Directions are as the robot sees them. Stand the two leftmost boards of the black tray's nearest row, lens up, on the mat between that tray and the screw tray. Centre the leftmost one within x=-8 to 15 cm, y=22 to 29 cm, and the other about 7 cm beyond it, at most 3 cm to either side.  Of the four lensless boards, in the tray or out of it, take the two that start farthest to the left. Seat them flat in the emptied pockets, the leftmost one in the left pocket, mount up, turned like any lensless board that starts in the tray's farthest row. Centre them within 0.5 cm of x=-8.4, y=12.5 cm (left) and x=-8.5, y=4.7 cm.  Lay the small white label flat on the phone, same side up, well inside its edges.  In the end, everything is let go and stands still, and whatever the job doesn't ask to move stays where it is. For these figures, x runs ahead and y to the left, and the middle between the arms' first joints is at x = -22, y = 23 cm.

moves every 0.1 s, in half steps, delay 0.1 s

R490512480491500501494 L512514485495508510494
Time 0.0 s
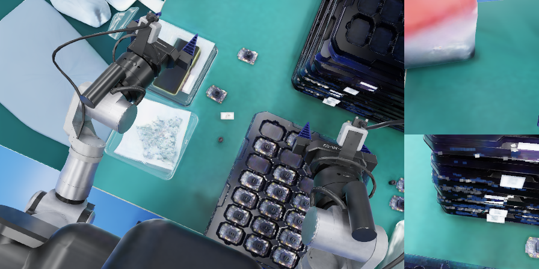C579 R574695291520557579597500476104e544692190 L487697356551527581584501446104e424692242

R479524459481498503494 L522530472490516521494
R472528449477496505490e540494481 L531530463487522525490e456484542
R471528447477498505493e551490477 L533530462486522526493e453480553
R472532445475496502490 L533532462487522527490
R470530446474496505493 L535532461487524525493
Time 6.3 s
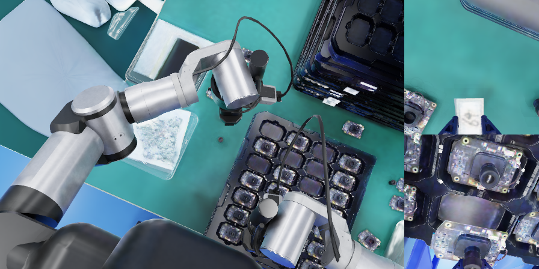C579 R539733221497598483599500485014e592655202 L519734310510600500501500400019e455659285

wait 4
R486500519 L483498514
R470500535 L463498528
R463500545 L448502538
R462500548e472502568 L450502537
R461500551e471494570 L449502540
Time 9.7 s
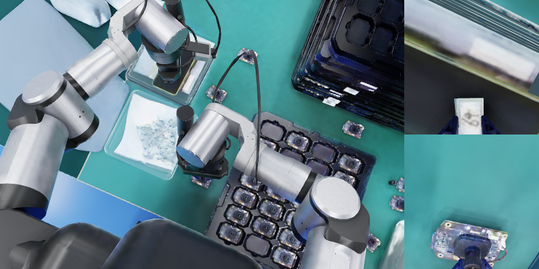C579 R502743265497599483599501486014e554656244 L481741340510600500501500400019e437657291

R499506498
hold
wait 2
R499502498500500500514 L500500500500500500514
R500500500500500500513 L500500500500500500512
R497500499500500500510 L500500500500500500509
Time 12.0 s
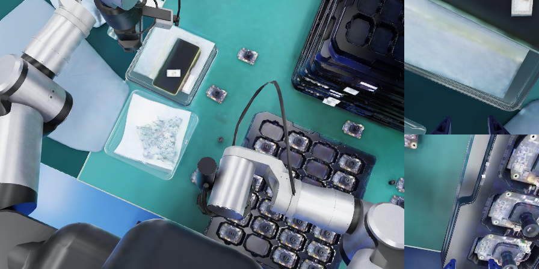C579 R515732240497599484599501486025e575653233 L458723354509600500500499400030e426646296

R520498461 L476484518
R509498477 L488488510
R508500483 L496492505e492488503
R510500482 L499492506
R510500479 L493494507
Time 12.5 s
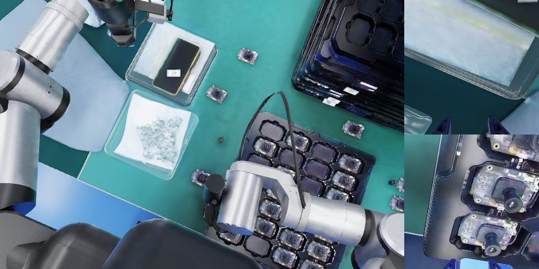C579 R518732234497599483599500486025e580653229 L454721356510600499501499400030e426644296

R508498483 L498494504
R506500487 L499494503
R505500490 L498494504
R507500488 L499494503
R507500488 L499494503
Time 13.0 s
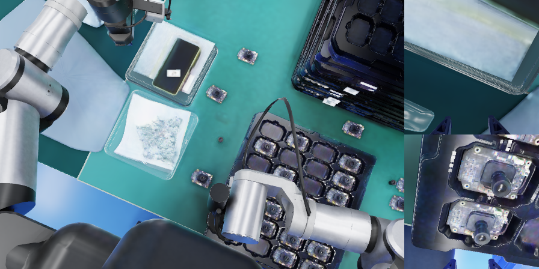C579 R520732230497599483599500486025e582652226 L454721356509600500501499400030e426643297

R505500490 L499494503
R501500494 L499494503
L499496503
L502496503
L501496502
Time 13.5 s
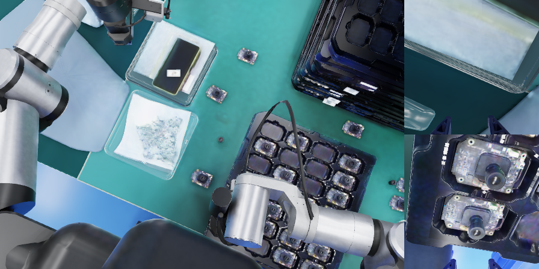C579 R520732229497599483599500486025e583652225 L453721357510600500501500400030e426643297

Le494492502
hold
L495500503
hold
hold
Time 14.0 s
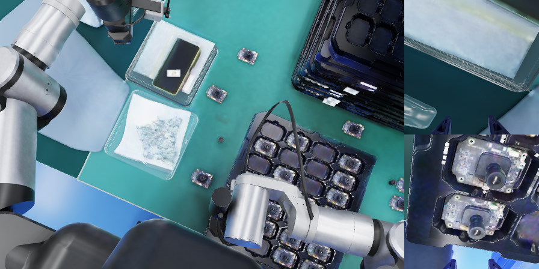C579 R520732229497599483599500486025e583652225 L453720357509600500501500400030e426642297

hold
hold
hold
hold
R502520499
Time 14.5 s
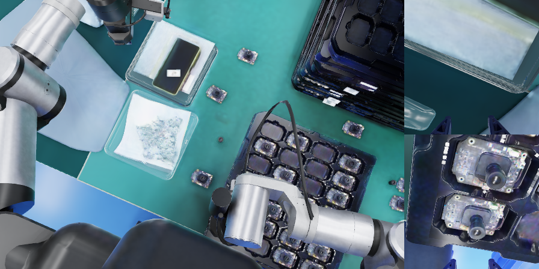C579 R520732229497599483599500486025e582653225 L453720356510600500501500400030e426642297

R504540500
R505542497
R503536498
R501526497
R499516498
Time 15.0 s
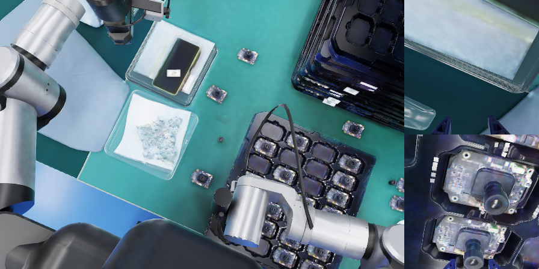C579 R521741229497599483599500486025e582656223 L453720357510600500501500400030e426642297

R498508501500500500475
R501504502500500500475
R500502500500500500487
R500500500500500500487
R501500502500500500487
R501486502
R500472500
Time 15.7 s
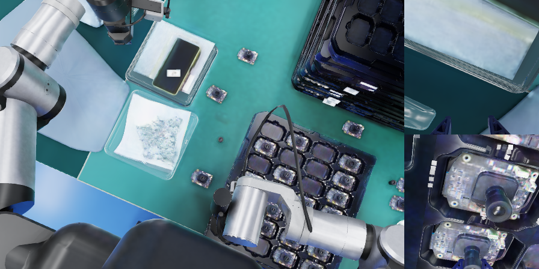C579 R521741228497598483599501486014e582656223 L453720357510600500501500400030e426642297

R499454503
R500446504
R502466506
R502488503
hold
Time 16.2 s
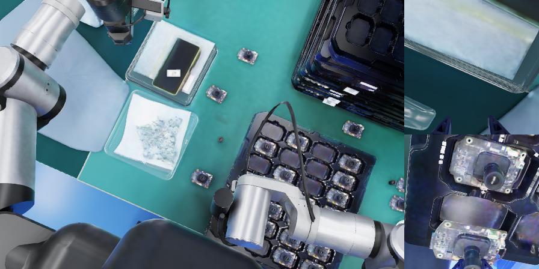C579 R521733229497599483599501486014e582653225 L453720357510600500501500400030e426642297

hold
hold
R482498516
R463500531
R450500541
R451500543
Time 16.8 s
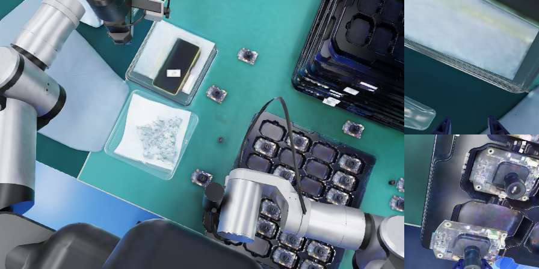C579 R514733233497599483599501486014e577654230 L453720357510600500501500400030e426642297

R450500544
R450500544
R448500545
R450500544
R471500526
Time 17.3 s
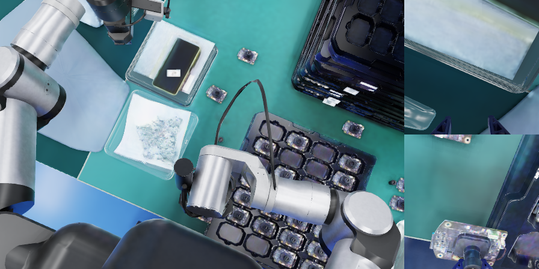C579 R501733244497599483599501486014e565656239 L453720357510600500501500400030e426642297

R479514518
R475524521
R475524521e468500516
R489512512e481492512
R496514505
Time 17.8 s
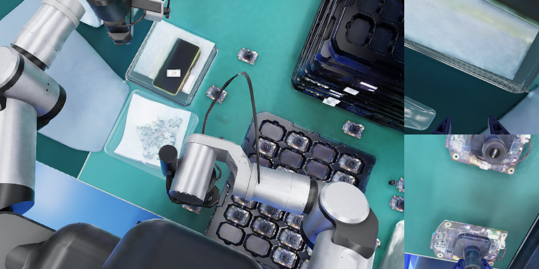C579 R496736249497599483599501486014e558657242 L453720357510600500501500400030e426642297

R497520502
R498522501
R497518499
R497514499
R497512499
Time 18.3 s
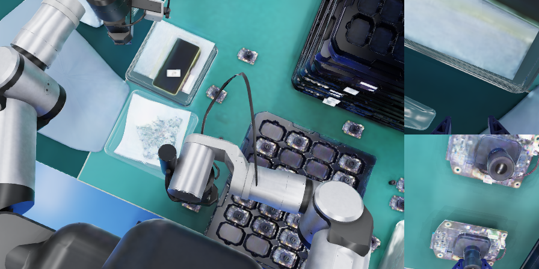C579 R495741249497599484599501486014e556658242 L453720357510600500501500400030e426642297

R497514499
R497514499
R497510499
R497506499
hold
